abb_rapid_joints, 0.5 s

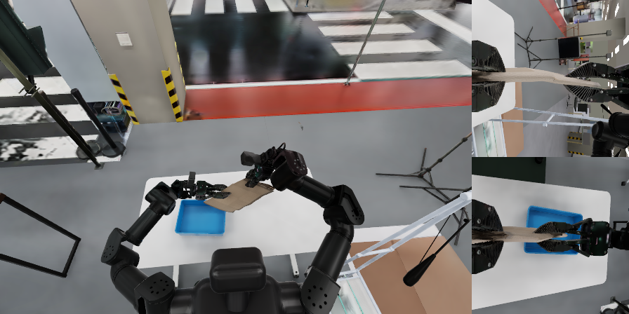R joints -96 -41 61 -111 -18 72 86, 464 -74 452, 9 45 -89, 99 1 10, 10. L joints -55 51 -51 -100 57 17 -54, 470 12 363, -1 -98 -21, -100 1 0, 7. Camera -47 1 1298, 62 -3 -78, -5 -100 -1
T_ROB_R: MoveAbsJ [-95.8,-41.4,60.7,-111.1,-18.3,71.7,86.3], vmax, fine, tool0;
T_ROB_R: g_MoveTo 10.0;
T_ROB_L: MoveAbsJ [-55.0,50.7,-50.5,-99.9,56.8,16.6,-54.3], vmax, fine, tool0;
T_ROB_L: g_MoveTo 7.1;

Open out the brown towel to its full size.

T_ROB_R: g_MoveTo 0.0;
T_ROB_L: g_MoveTo 0.0;
